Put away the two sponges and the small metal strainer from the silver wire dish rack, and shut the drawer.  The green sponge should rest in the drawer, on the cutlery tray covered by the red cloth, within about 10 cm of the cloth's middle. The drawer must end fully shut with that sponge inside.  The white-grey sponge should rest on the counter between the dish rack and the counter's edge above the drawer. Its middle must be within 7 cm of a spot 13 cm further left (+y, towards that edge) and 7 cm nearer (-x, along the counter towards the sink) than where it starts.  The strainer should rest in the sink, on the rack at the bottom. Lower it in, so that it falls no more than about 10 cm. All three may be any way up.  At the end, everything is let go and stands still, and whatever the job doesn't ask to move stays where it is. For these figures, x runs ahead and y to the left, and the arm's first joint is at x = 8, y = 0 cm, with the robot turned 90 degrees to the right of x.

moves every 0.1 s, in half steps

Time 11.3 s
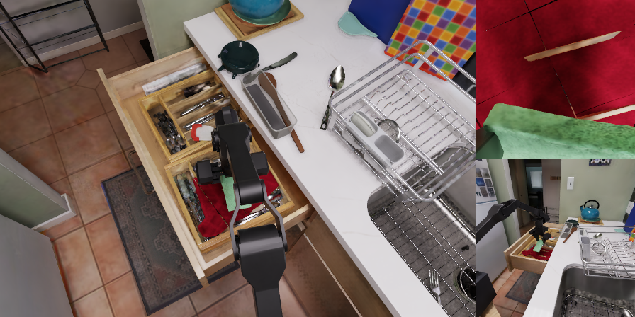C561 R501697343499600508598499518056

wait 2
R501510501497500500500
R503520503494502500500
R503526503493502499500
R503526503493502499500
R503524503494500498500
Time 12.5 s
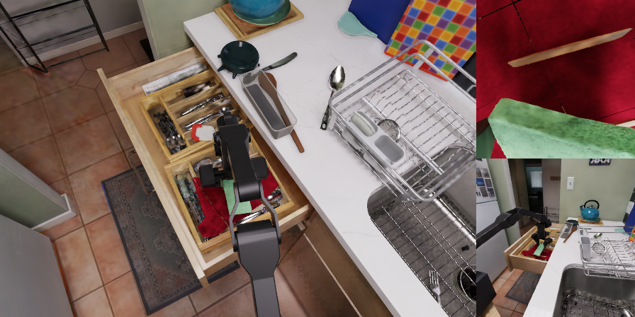C561 R502707343501600498598499517066

R499500501500500500520
hold
hold
hold
R497488497500500500495
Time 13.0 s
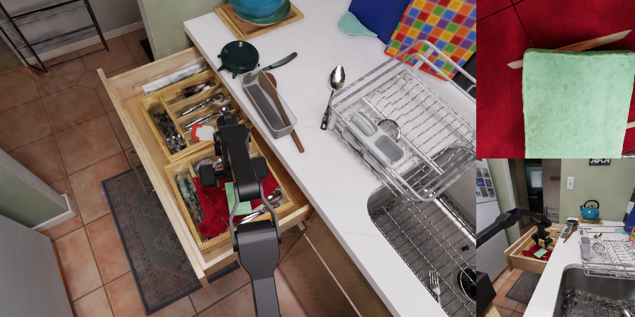C561 R502707343501600499598499517085

R497478495500500500495
R494472492501500501494
R497472492
R497480492
R497482489503498500490
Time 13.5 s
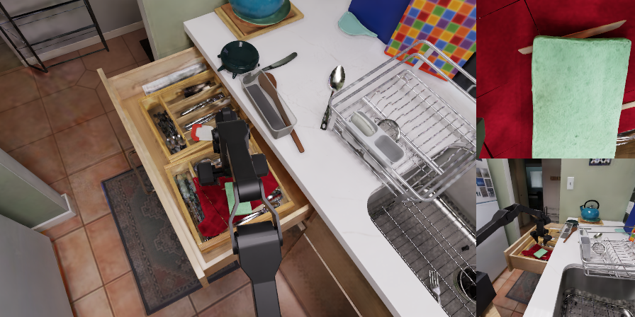C561 R501701342501600500598499518076

R492480485504496501490
R491478484504496501490
R489476485504498501490
R492476485506498500490
R491476484506498502490
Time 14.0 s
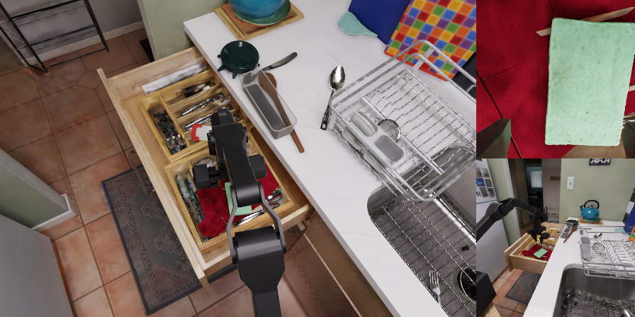C561 R499695338500600504598499520048

R494484489504498501490
R497494495500500500490
R500500500500500500490
R500500500500500500490
R499502499500500500490
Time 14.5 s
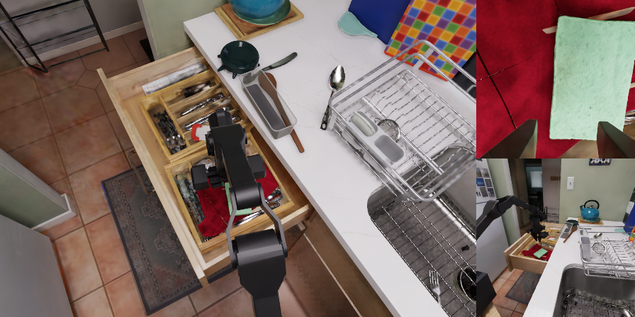C561 R498693337500600506598499521025

R500500500500502500490
R501500499500500500490
R500500500500500500495
R500500500500500500491
hold
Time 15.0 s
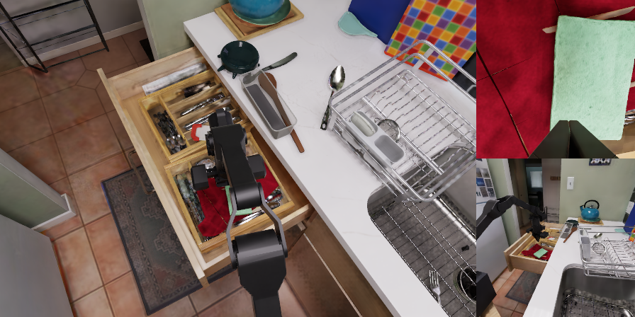C561 R498693337500600506598499521005

hold
R499500499500500500495
R499500499500500500495
hold
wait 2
R493500496501498499500
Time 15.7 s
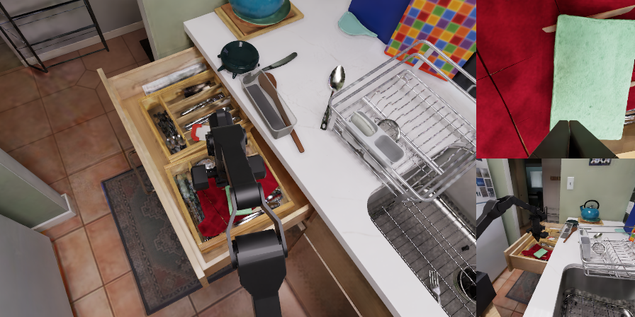C561 R498693337500600506598499521000

R471500485502494494500
R441496467506488490500
R416496444509484487500
R404496425513480482500
R401494409517478483500
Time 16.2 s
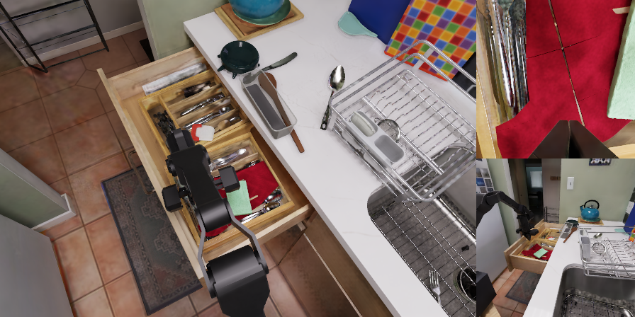C561 R483692327508599512594489531000

R409494398520476483500
R418494390523476486500
R437496388523476486500
R454494395522478490500
R469496411519482493500
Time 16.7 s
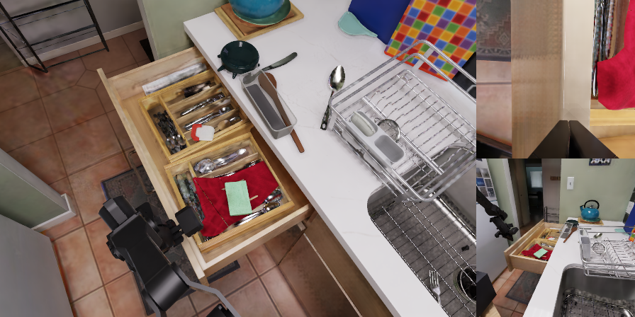C561 R464690298515592535582469547000

R482496433517488496500
R491498459510492498500
R498498485
hold
hold
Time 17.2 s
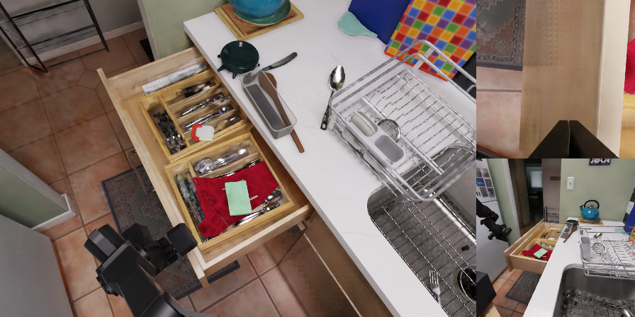C561 R463689291514590542580465549000

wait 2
R499512501
R499524501501496501500
R503532500501494499500
R503532500501492499500
R503530500501494499500
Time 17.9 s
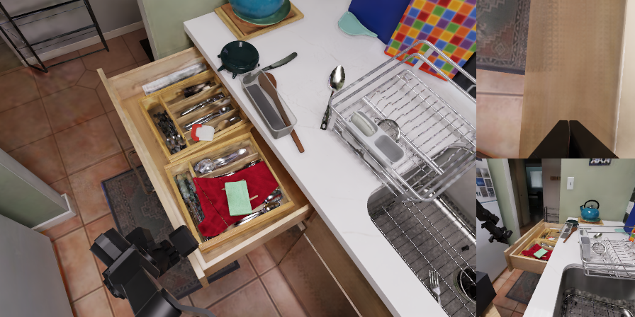C561 R463695291512589543578464552000

R503528500501494499500
R506528502501494499500
R509526505503494500500
R513528506503492500500
R513526506504492498500
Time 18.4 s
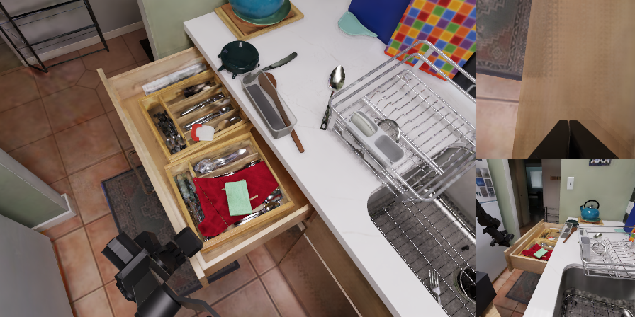C561 R465701292510588546575463555000

R514528505503492497500
R513526506503492497500
R515526508503492497500
R518516510504494498500
R523506513506496500500
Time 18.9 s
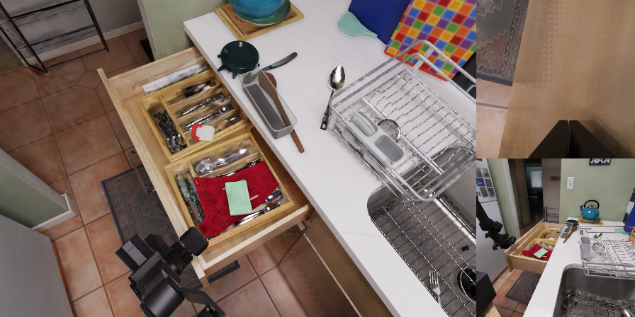C561 R468706294508587549571461559000

R529502512504496498500
R533502514505498497500
R531502514505498497500
R531502514504496496500
R525500514505496497500
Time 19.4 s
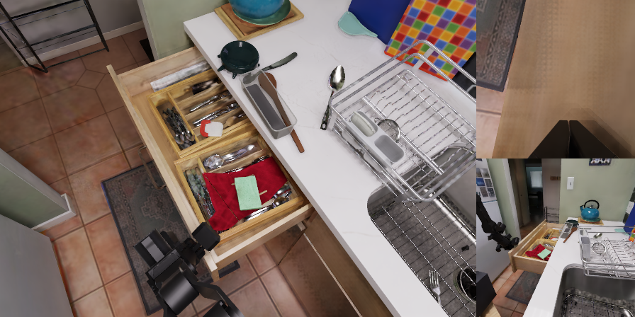C561 R476707298508584553568456559000

R525500514505496497500
R518500510
R518500510504498498500
R523500513505496497500
R526500513505496497500
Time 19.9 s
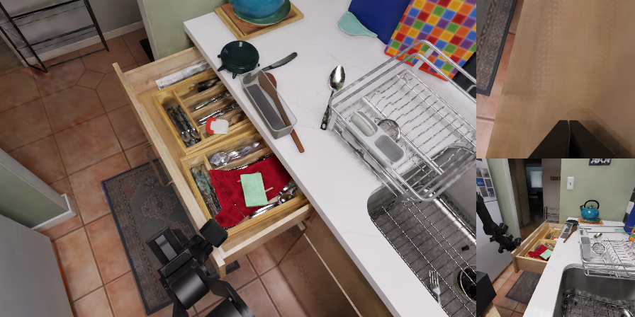C561 R480707301507582556565453560000

R528500514507496495500
R529500515507498495500
R528500514507498495500
R529500512505498494500
R529500512505498494500
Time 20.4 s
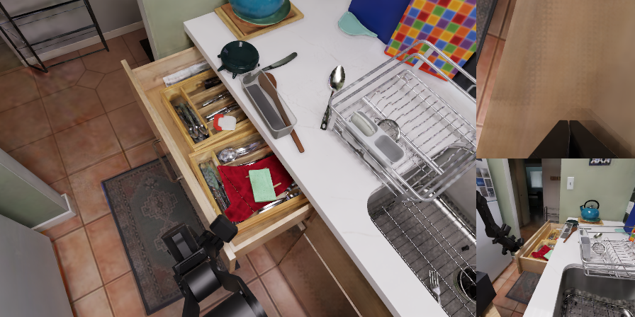C561 R487706304509579561563448558000

R519502509
R520502510504498496500
R525500511504498496500
R528500511505498494500
R526500513505498494500
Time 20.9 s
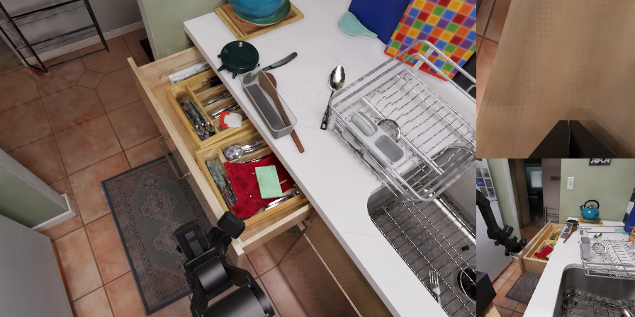C561 R493706307510576565559443557000

R528500514507498493500
R529500515507498493500
R531502514507498493500
R529502512505498494500
R520502507
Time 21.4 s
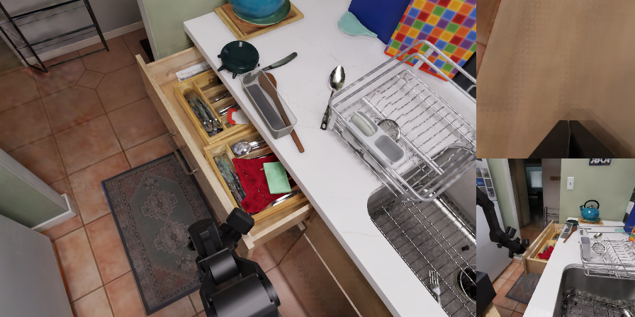C561 R499706311513572569555437555000

R519500509502500494500
R523500510505500491500
R526500513507498493500
R528500514505498491500
R528500514505500491500
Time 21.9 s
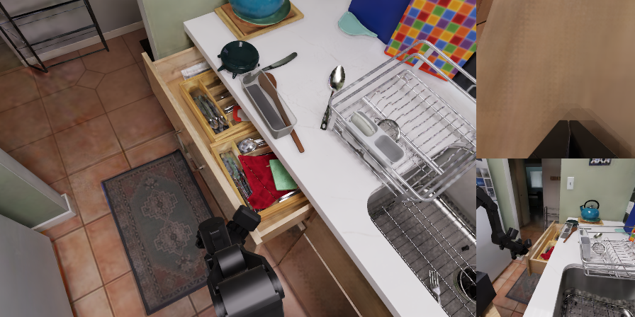C561 R505706314516568572551432553000

R528500514507500493500
R528500514507498493500
R528500514505498491500
R519500509504500493500
R519502509502500494500
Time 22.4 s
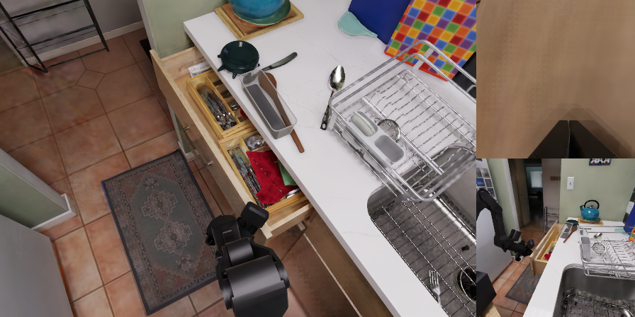C561 R511706317520563575546426550000

R522500511504500493500
R526500513504500490500
R525500514505500488500
R526498515506500490500
R531498514506500490500
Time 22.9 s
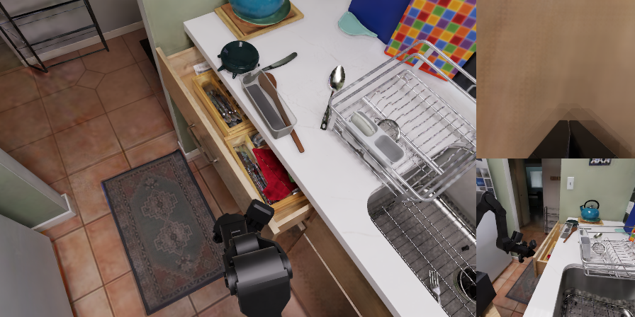C561 R517706320524558578539421547000

R529498515505500491500
R523500513504500493500
R523500513504500490500
R525500511505500488500
R526500513505500488500
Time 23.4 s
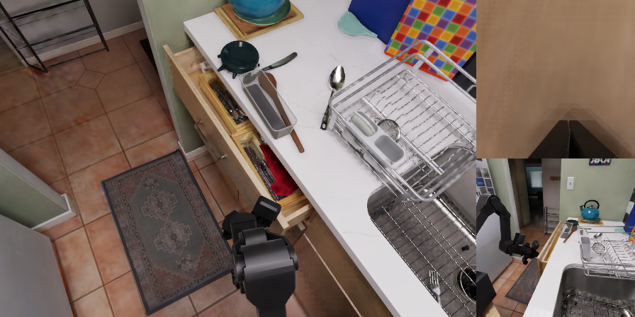C561 R523706323528554580533417544000

R528498514505500488500
R529498515503500487500
R529498515502500489500
R526498515504500490500
R528498514505502488500
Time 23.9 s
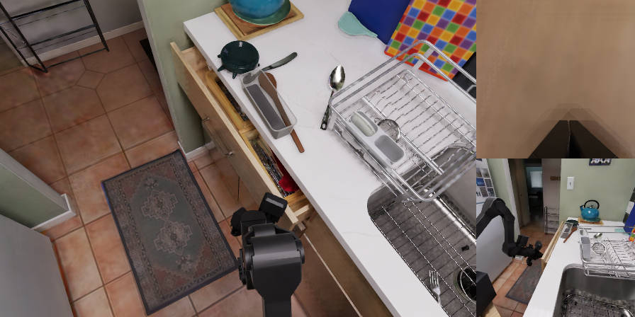C561 R530705327533548582524412541000

R526500513505502488500
R526500513503500487500
R525500514502500489500
R523498513504502490500
R522500511504502490500
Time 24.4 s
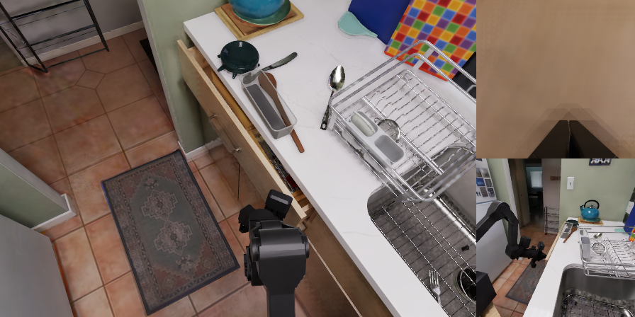C561 R536705330537541583516409538000

R520500510502500491500
R519500509502500491500
R512500505
R509500505500500494500
R510500506500500494500
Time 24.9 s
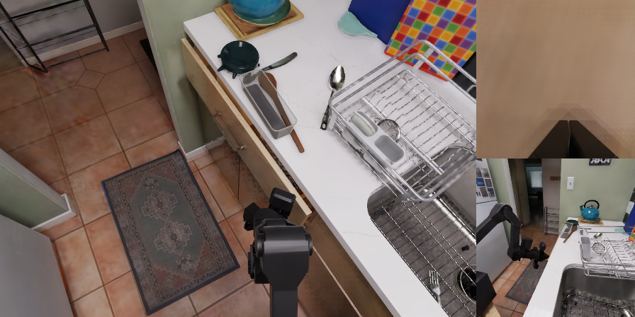C561 R539705332540538584511408537000

R512502508500500494500
R509500505
R507502504501500496500
R507500504
R509500505501502496500
